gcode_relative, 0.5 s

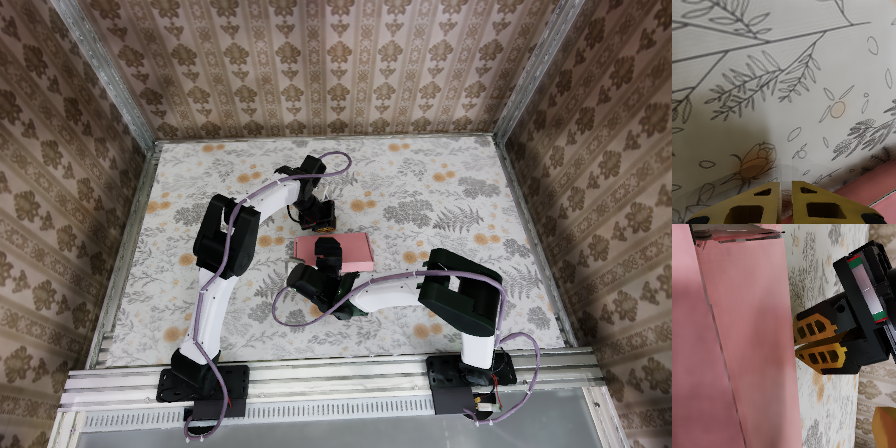R 281 23 74, 85 6 -52, 52 -7 85, 72. L 393 6 23, -5 -46 -89, -6 -89 46, 0. Camera -146 25 935, 52 -3 -86, -5 -100 1

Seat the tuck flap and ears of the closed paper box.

T1 G91 G1 X-0.6 Y-0.4 Z-0.2 A0.0 B0.0 C0.1 S72.0
T2 G91 G1 X0.3 Y0.6 Z-0.7 A0.1 B0.1 C0.1 S0.0
